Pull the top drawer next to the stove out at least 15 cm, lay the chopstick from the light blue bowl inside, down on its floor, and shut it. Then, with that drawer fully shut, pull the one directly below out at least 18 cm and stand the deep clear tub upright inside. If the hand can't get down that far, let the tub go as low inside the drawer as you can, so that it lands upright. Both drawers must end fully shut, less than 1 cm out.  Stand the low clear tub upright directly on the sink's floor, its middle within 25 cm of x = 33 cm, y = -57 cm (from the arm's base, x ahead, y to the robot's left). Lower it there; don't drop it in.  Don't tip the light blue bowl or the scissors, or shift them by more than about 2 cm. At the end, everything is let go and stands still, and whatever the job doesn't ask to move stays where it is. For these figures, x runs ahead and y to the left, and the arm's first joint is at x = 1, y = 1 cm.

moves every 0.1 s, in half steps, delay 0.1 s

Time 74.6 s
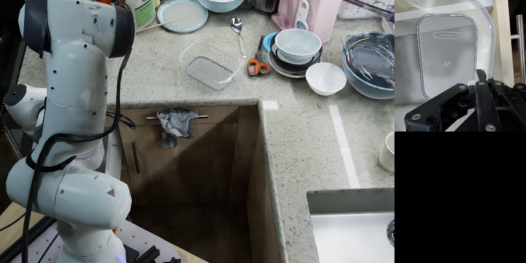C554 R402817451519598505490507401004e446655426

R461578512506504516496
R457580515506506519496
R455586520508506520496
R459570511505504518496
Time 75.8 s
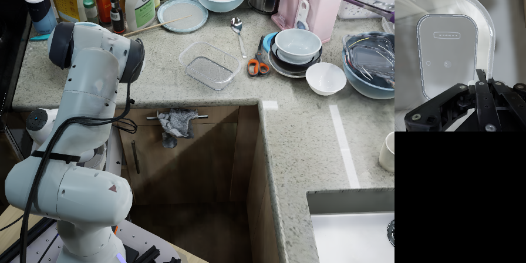C554 R397850466508598515482517403004e447689442

R471578499494482513496
R473572496493480510496
R472562493493480510496
R473552491493482510496
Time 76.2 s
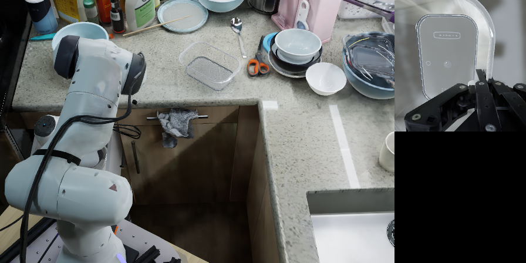C554 R397862468506599514487515402004e446700444

R474542489493484510496
R475526488493486510496
R476520486496490509496
R477516484496492509496
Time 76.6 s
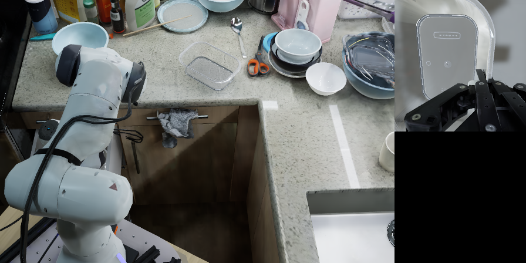C554 R396868469505599513491513401004e446707444

R477514482496492509496
R476514481496492509496
R477514482496492509496
R477514482496492509496
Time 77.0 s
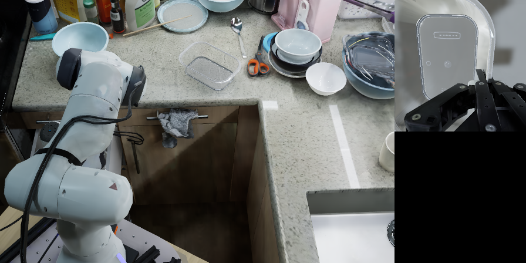C554 R396871469505599513491513401004e446709444

R477510482496492509496
R477504482496492507496
R479502479496492507496
R479502479496494507496
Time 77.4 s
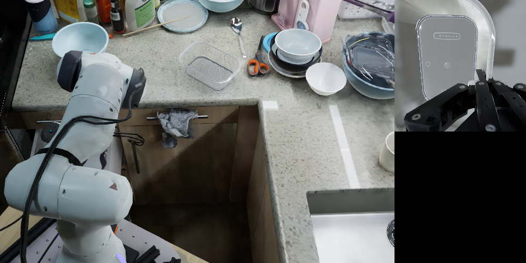C554 R396872470505599513492513401004e445711444

R480502477496494507496
R480502477496494507496
R483500480496494507496
R487500485497496505496
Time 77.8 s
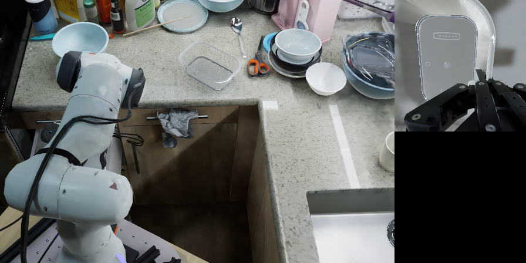C554 R394872468503599512493512401004e445711444

R493500488
R497500492
R501500494
R500500496
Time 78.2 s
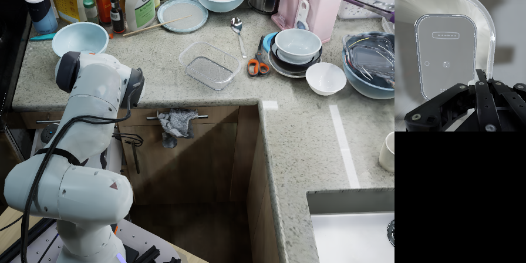C554 R393872467501599512494512401004e444711444

R500500496
R500500496500500500524
R502500496500500500524
R502500496500500500523
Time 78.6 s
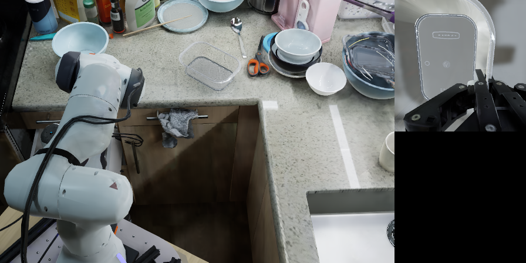C554 R393873466501599511495511401015e445711444

R503496504500502500512
R505492509
R504490511
R504490511
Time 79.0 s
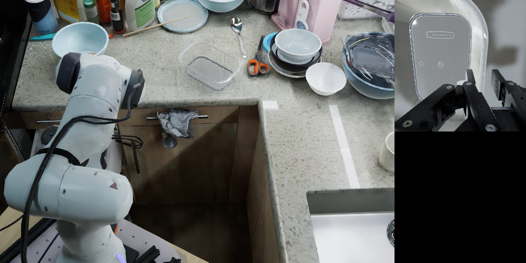C554 R393873465501599511495511401027e445712444

R502490510
R500492509
R499494506
R497496501
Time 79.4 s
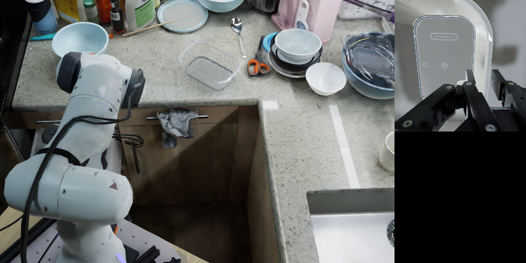C554 R394873467501599511494511401027e445711444

R499498497
R499458497501506498500
R501420498504512495500
R508376493508520493500
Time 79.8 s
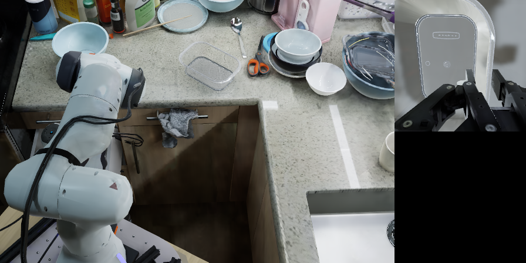C554 R392870467500599512492512401027e445707444

R522346486511524487500
R544330475509526482500
R559326462506528478500
R558370464504520482491
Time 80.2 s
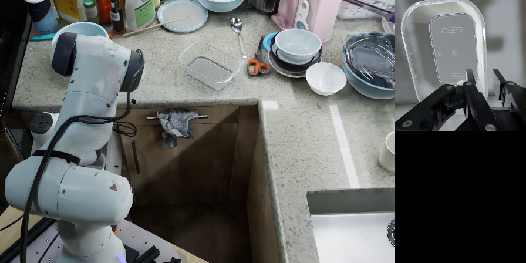C554 R393850467504599515480515403027e446691442

R577382453495514482491
R593388441486508482493
R609386431477504482491
R620380427472496484491
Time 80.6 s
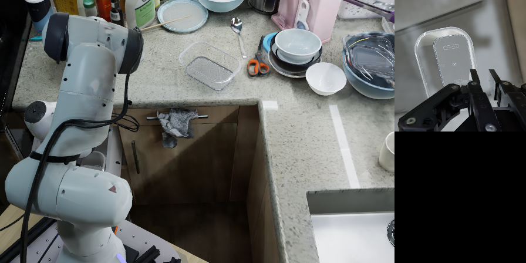C554 R402835460511599509473512404016e449672436

R621382417469492487484
R618388409468490489491
R597418403473490491493
R580444401478490494500
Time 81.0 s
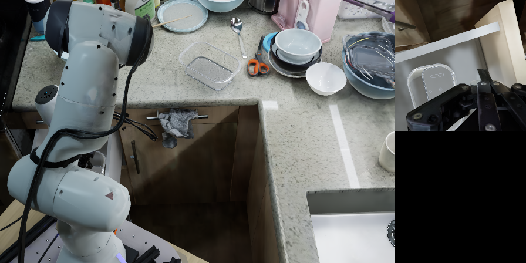C554 R419821449516599494474498403000e455658427

R559468411485492495500
R546486411486492497500
R541498416486492497500
R539504425487492498500
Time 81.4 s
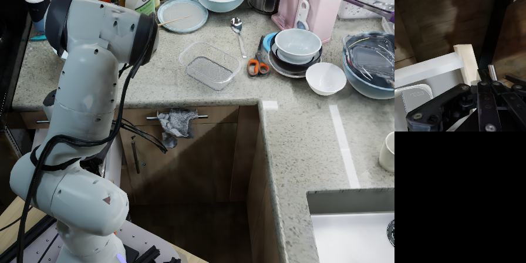C554 R426818434518597486476490403000e458652421

R534528443491492500500
R529550463495494502500
R517574484
R504596497
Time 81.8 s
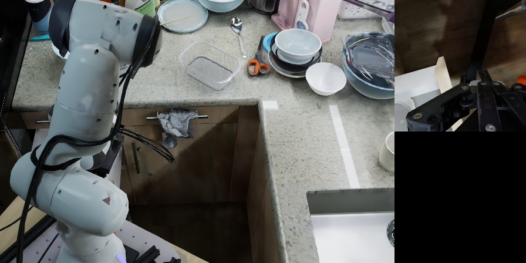C554 R432821426520596483478487403000e460655423

R493592519504498502500
R487584536508500502500
R485560548515500501500
R488540556519500498500e481538531
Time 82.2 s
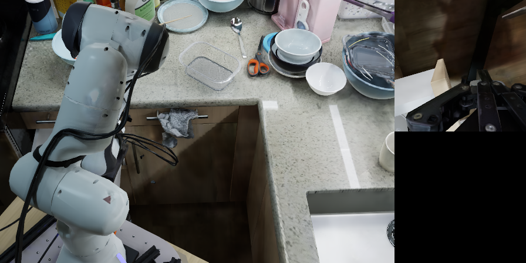C554 R432831427519597485477489403000e462662428

R492526572521500497500e476522522
R493518583524502496500
R492516598524502496500
R494514613527502495500
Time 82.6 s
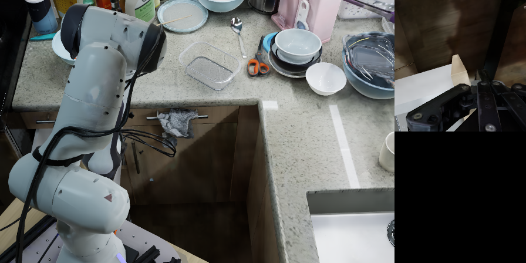C554 R431832434520598493475498403000e461665430

R495514606522500495500
R493514619527502495500
R494514626531502495500
R494514608527502495500
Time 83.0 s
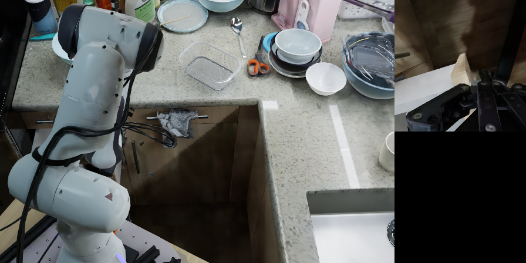C554 R431833445520598502473508404000e459665431

R493516615533504496500
R494518622539506497500
R494518617539506497500
R494520626545506500500
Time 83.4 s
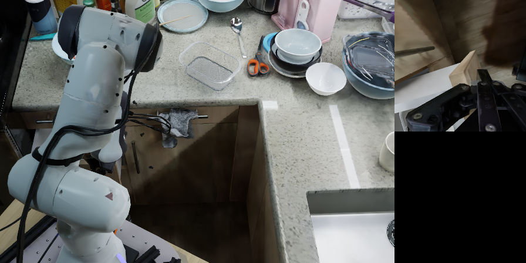C554 R430833457520597516470521407000e459667432

R493522632549508500500
R495522615542508501500
R493522619544510501500
R493522619543510503500
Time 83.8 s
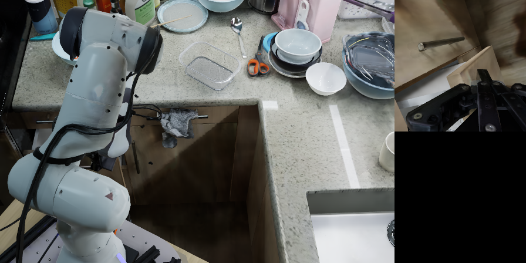C554 R430834469521592533467539414000e459670434

R494520608540510504500
R494520604538508503500
R494518595534508503500
R494518586532508502500
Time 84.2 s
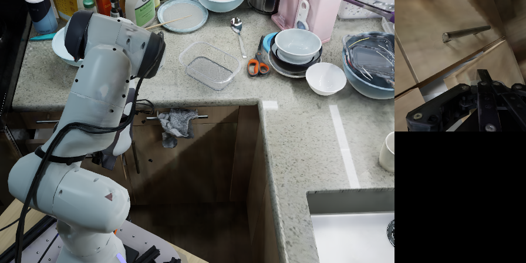C554 R429836480521585548464552423000e460675435

R494516577528506502500
R493514568523506502500
R495512555519504503500
R495510551517504502500
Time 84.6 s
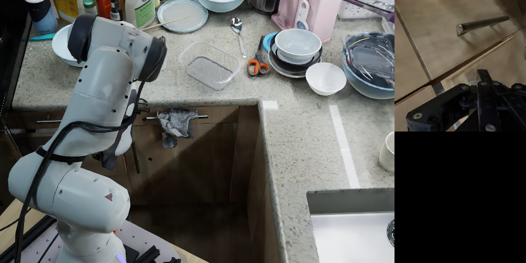C554 R429837486522581555461559429000e460678437

R494510548517502502500
R495510551520502501500
R494510553520502501500
R495510551517504502500
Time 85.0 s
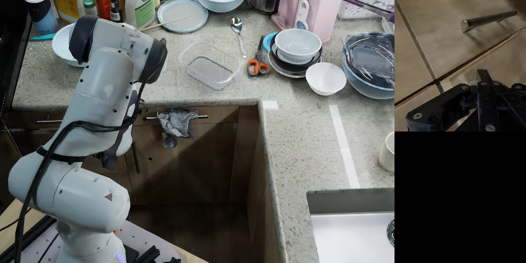C554 R429837489521578559460562432000e461680437

R496510545515502501500
R494508539511502501500e496524509
R494508535511502501500e494520508
R496506531509500500500
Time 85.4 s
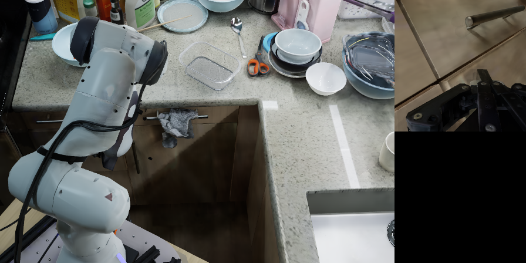C554 R429837491521577561459563435000e461681438

R496506531509500500500
R495506529507500499500
R496506522
R495504515
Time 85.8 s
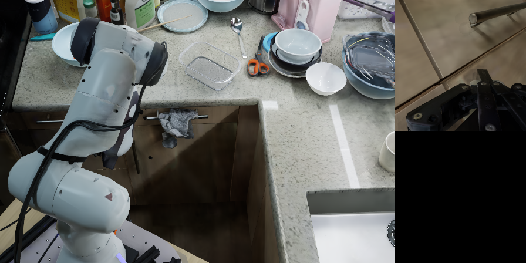C554 R429838493521575562458565436000e461682438

R496502513
R496500513
R497498514
R497496514
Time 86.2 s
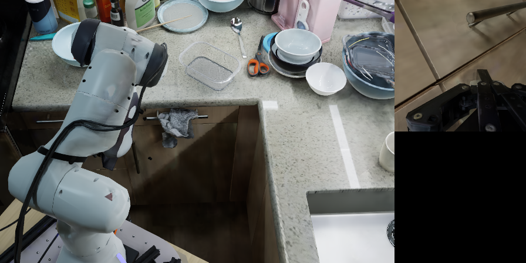C554 R428839493522575562458565436000e461683438

R497496514
R497494514
R499480488
R502464463
R504450437
R506450434
R524426409488500492500
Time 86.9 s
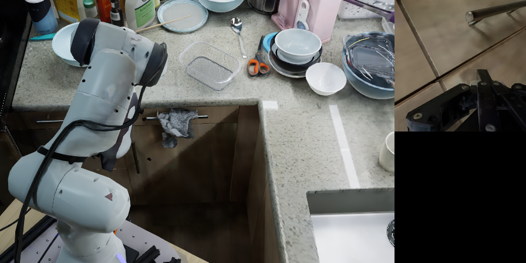C554 R428837490522574564458566438000e460680437

R545402395479502488500e484370446
R569378387468506480500e479338425
R560394405471502481500
R570382407468502480500
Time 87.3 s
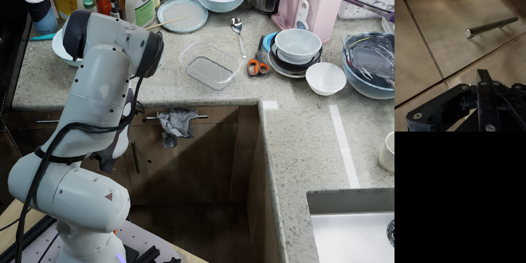C554 R433827482528577557460563434000e458669433

R577380402461504479500
R565406412466504483500
R573396409463504480500
R585388412462504482500
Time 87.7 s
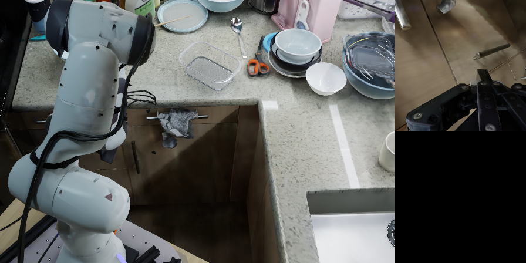C554 R440814476536581546464558427000e455654423

R597378412458506482500
R577398429468504489514
R583394445471504495500
R587392454471506499500
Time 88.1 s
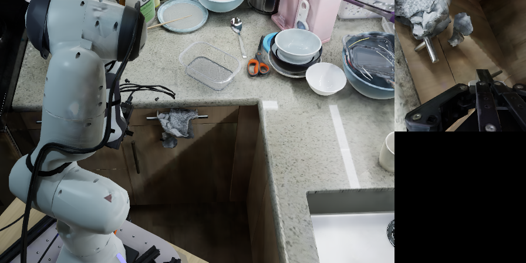C554 R452800471544583533466550420013e453642412

R600390473472508507500
R608384493477508511500
R607388512483506516507
R602394528488506521507
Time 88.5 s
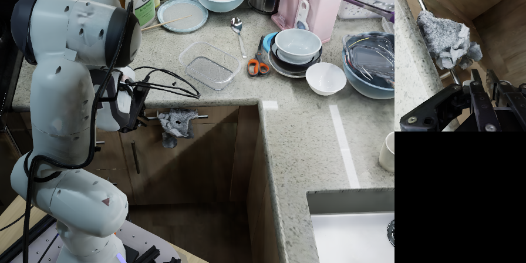C554 R467786473544587520461539417016e452634400

R584414537493504523512
R572430540498504523507
R560444541500502522505
R540466524500500518500
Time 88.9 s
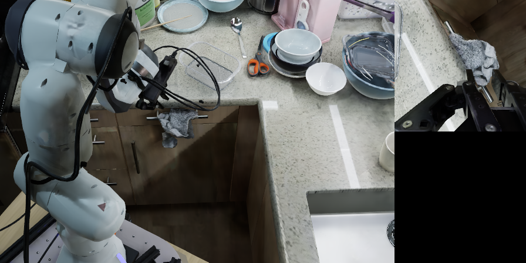C554 R480774482537592516454533418028e453631394

R539466526500500518508
R541466531500502518508
R549460542501502521507
R541470531501502516500
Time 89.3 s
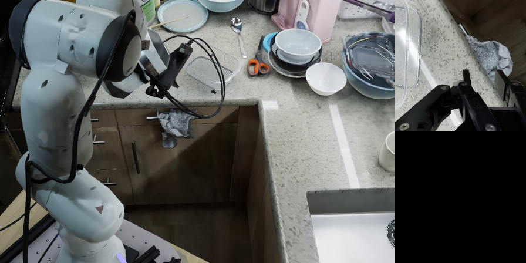C554 R486768488530594516450530419036e455631393

R546472534501502516508
R548476534498502517508
R551474541499504520508
R544480533498502517500
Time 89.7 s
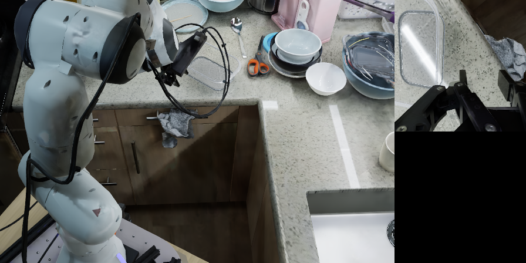C554 R493762495524596517446527420044e457632393

R539484530498502517508
R532488525497502514508
R530490521497500514506
R527492518498500513500
